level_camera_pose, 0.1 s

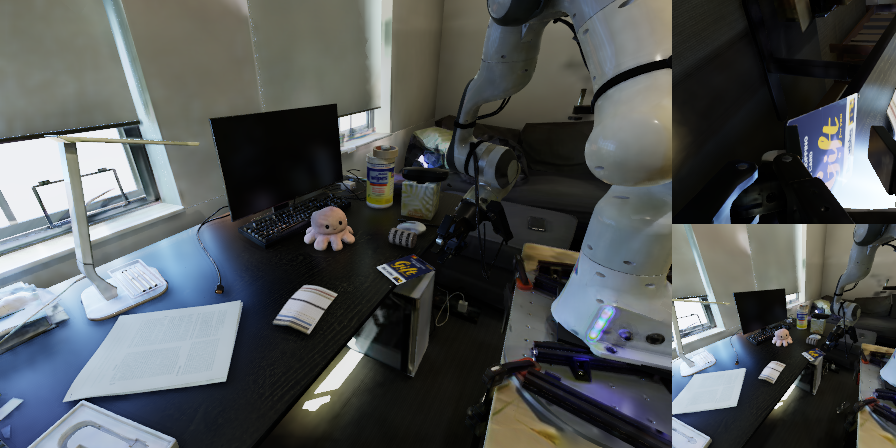R 260 458 731, -67 56 -48, -49 -83 -28, 44. Camera 502, -2 43 90, 100 5 0
R565614433433556452451417472044

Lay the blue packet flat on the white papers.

R562615436431554453455416470045
